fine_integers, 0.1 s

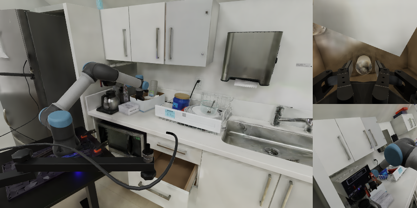R 768 230 44, -3 1 -100, -13 -99 -1, 44. Camera -196 -978 657, 66 66 -37, 71 -71 0
76849,22953,4386,-31255,2081,480,4440

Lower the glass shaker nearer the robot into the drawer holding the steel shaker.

76850,22937,4384,-31274,2035,482,4017
